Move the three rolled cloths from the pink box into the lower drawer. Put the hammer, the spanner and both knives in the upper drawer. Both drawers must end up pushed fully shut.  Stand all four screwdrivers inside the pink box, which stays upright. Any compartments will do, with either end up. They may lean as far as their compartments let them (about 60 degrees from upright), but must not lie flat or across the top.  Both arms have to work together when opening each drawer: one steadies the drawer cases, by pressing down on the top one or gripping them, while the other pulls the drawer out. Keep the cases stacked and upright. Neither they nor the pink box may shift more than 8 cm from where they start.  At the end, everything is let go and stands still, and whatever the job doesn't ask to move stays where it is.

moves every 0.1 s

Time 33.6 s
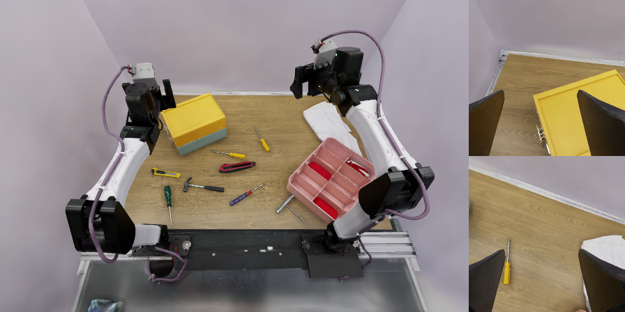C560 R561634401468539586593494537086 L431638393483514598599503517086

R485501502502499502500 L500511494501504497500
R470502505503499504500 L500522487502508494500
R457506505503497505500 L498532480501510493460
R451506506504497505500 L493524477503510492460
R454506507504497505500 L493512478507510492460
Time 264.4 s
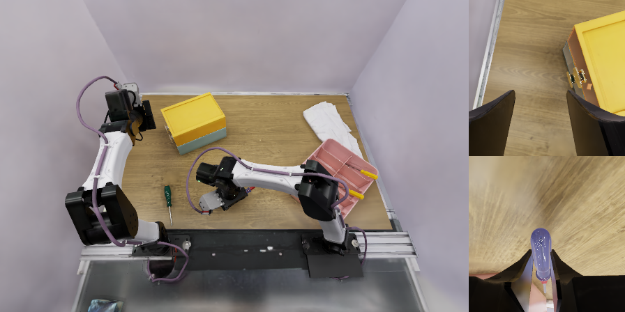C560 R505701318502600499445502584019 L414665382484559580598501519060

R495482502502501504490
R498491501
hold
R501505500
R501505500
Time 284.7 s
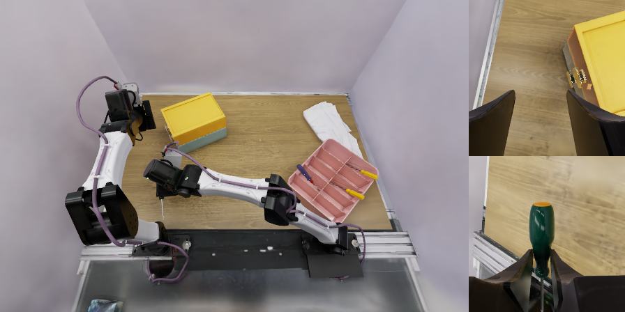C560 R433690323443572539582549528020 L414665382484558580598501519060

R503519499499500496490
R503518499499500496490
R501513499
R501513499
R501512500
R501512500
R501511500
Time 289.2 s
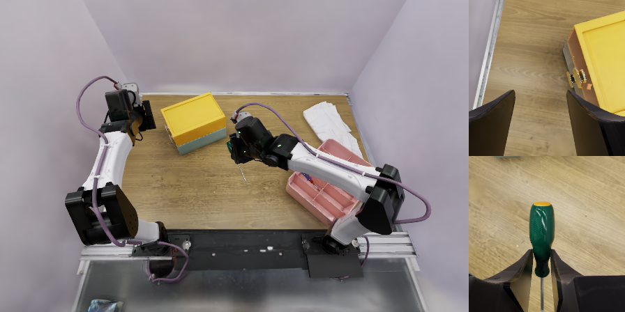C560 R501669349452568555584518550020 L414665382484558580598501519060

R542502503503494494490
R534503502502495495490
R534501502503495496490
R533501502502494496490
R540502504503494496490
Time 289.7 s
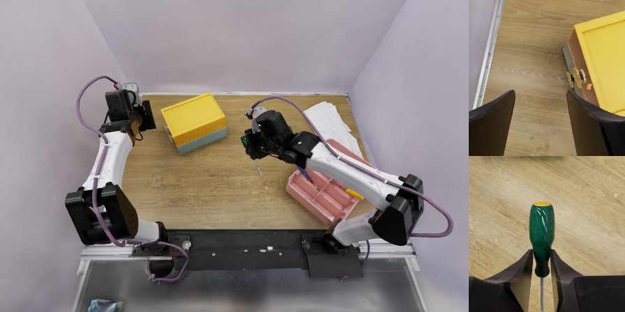C560 R515665353454566559584511553020 L414665382484558580598501519060

R531503503502495497490
R530503501502494497490
R530504501502493497490
R537505503503492496490
R530507502502494497490
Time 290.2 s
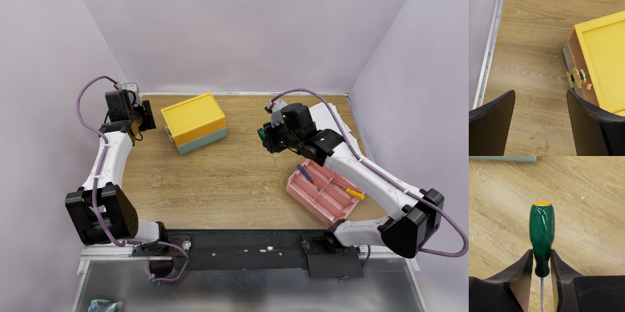C560 R530661357455563564584505554020 L414665382484558580598501519060

R527505501503493498490
R527506501503492498490
R534506504504492499490
R526506504503494499490
R523505504504493500490
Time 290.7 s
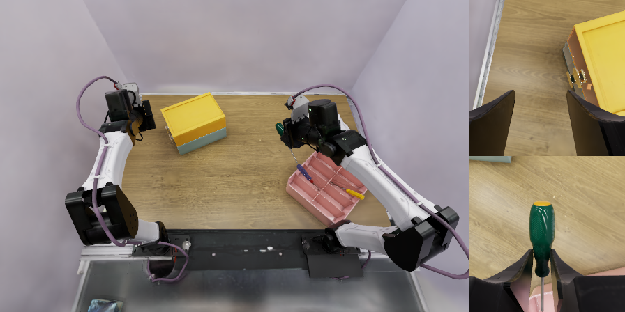C560 R545658361457559568584499555020 L414665382484558580598501519060

R522505505505492500490
R530506508506492501490
R524505507506494501490
R520504507507492502490
R520504508508491502490
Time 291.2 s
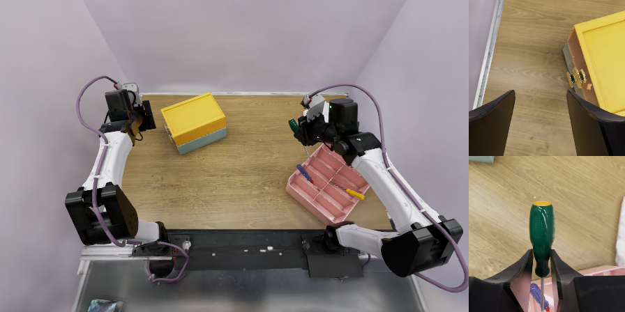C560 R556657364457555571583494555020 L414665382484558580598501519060

R528505511509492503490
R522505509507493502490
R519505508509492503490
R520506509510491503490
R528508511511493504490
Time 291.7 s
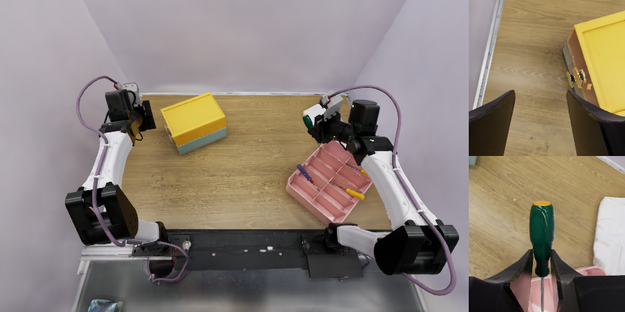C560 R571657369456547577583489554020 L414665382484558580598501519060

R523507509509494503490
R519509509510493504490
R520514510510494504490
R528520511510495505490
R521519509507496504490
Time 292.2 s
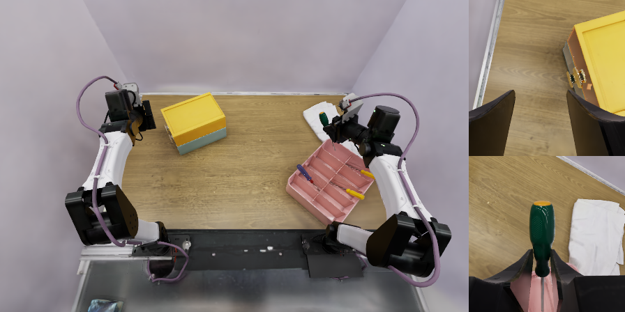C560 R586659372459537583586484549020 L414665382484558580598501519060

R514526504506496505490
R509532498506496506490
R505533496504496506490
R504533494502497505490
R496529495501495504490
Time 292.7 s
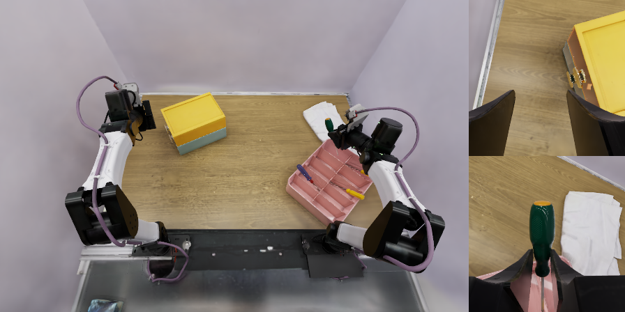C560 R593668372460533586587484547020 L414665382484558580598501519060

R494532493502495503490
R496537491501495503490
R497544489500495503490
R497544488501495502490
R496537490501495502490
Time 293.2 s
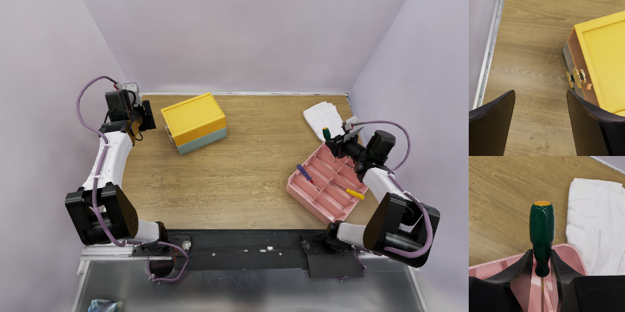C560 R594681369460533586587485547020 L414665382484558580598501519060

R494532490501495502490
R494526491502495502490
R494524491501495502490
R493525489499495503490
R492522490498495504490
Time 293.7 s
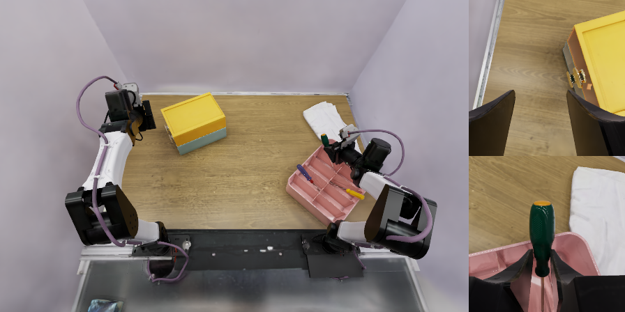C560 R595687368460532586587484547020 L414665382484558580598501519060

R491521489498495504490
R490521488497496504490
R490522487497496504490
R491521488497496504490
R491522488497496505490
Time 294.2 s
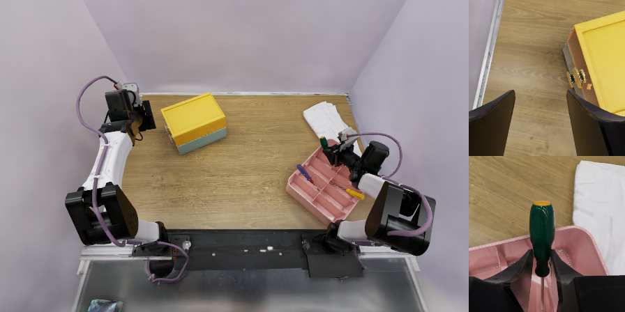C560 R595691367460533585587485547020 L414665382484558580598501519060

R491519489497496505490
R490516489497495504490
R490512490498495504515
R490511490498495504515
R490511491498496504514
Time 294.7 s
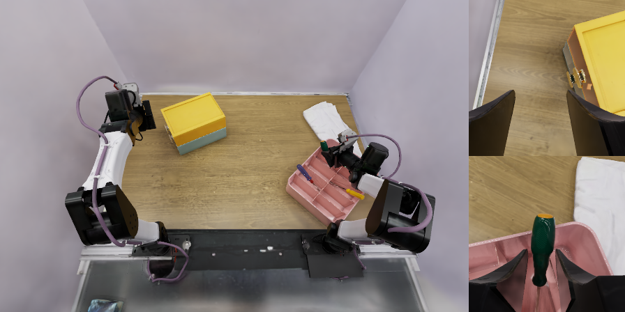C560 R595692367459533585587485547033 L414665382484558580598501519060

R490512490498496504500
R491512491497496504500
R493510493497497503500
R495506496498498502500
R497504497
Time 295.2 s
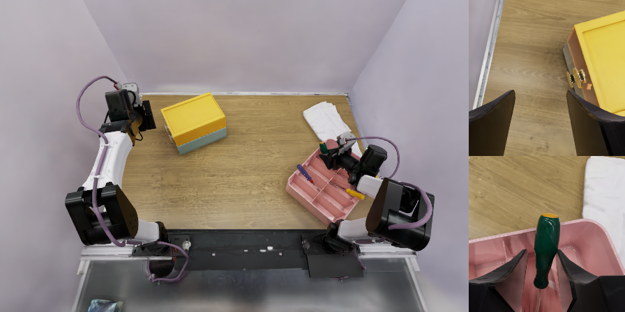C560 R593694365456532584586488550034 L414665382484558580598501519060

R498503497
R498503498
R499503498
R499503498
R499503498
R499503498
R499503498
R499503498
R500503498
R500503498
R500503498
R499503498
R499500498497501502500
R498496498496501502500
R499491498496501502500
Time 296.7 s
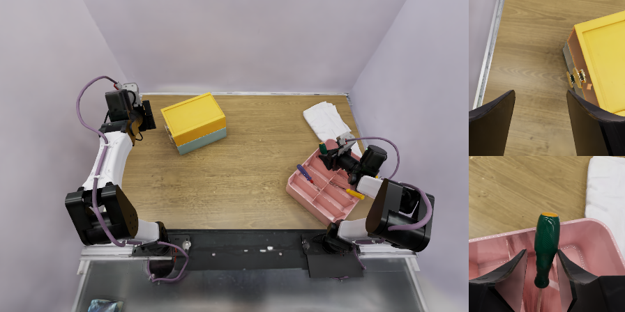C560 R592695364455534583586490551034 L414665382484558580598501519060

R500486500496501502500
R502475500498500501500
R503467498
R509459494
R513452493505501499500
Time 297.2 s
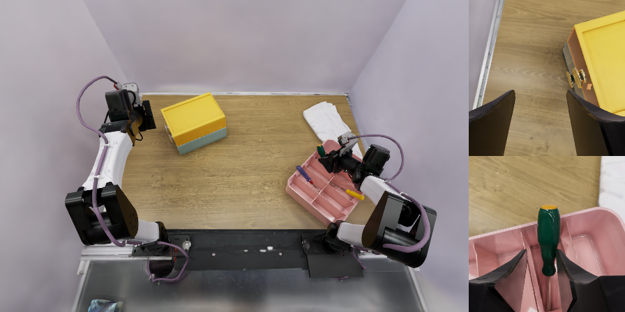C560 R591692358454540579586499551034 L414665382484558580598501519060

R514446500507500498526
R509442507508499497526
R506436514510498495518
R507432517513498493500
R506444515512498493500
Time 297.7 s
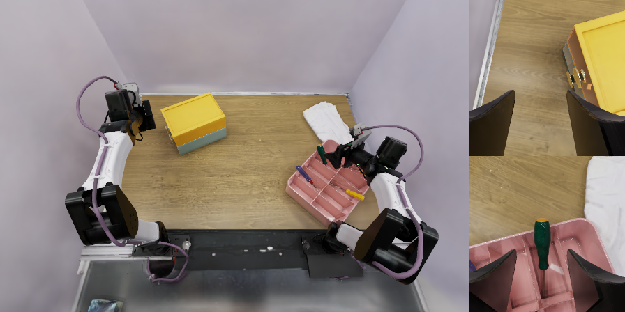C560 R594677358455538581587498549059 L414665382484558580598501519060

R505458513511498494500
R504471510509499495500
R504475510509499496500
R505474511510499495500
R505473512510499495500
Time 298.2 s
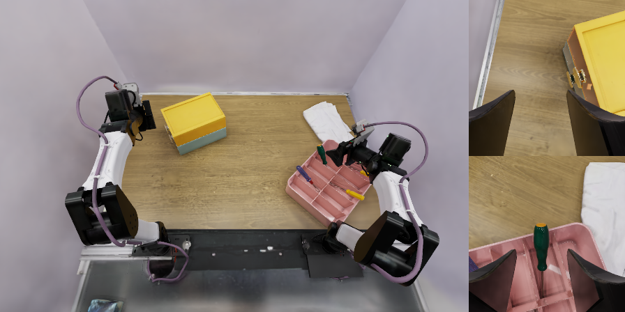C560 R594674359455538581587497550059 L414665382484558580598501519060

R505474511510499495500
R504478509509499495500
R502486506506499497500
R501495503503499498500
hold
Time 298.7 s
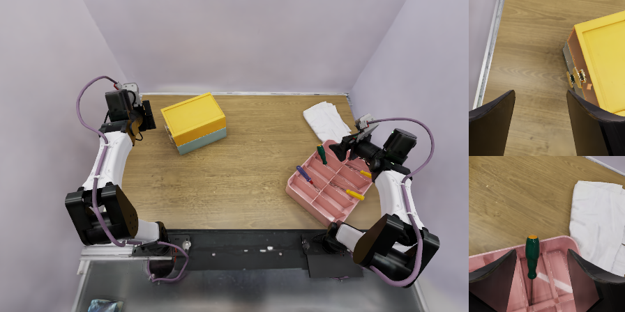C560 R595668361456533583586489550059 L414665382484558580598501519060

R501502500
R500503500
R500503500
R500503500
R500503500
R500503500
R500502500
R501502499
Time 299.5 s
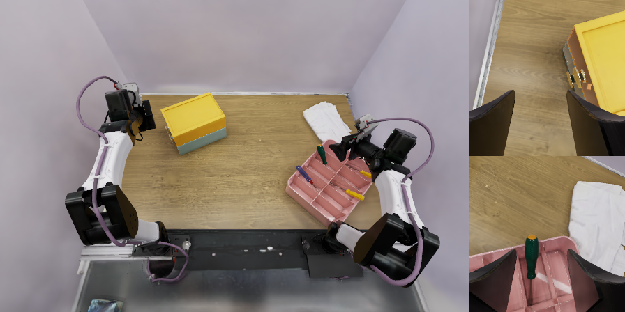C560 R595668361455533583586489550059 L414665382484558580598501519060

hold
hold
hold
hold
hold
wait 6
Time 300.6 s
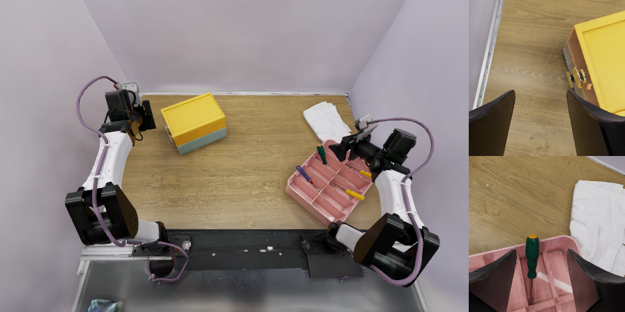C560 R595668361455533583586489550059 L414665382484558580598501519060

hold
hold
hold
hold
hold
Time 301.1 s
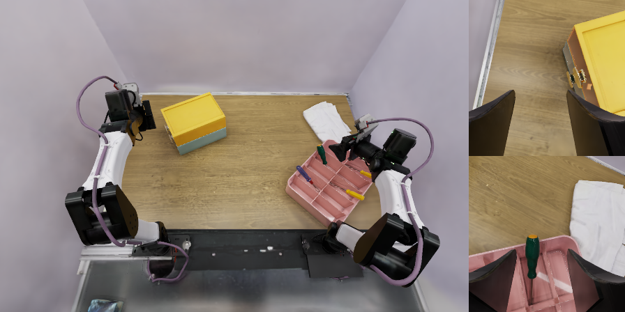C560 R595668361455533583586489550059 L414665382484558580598501519060

done
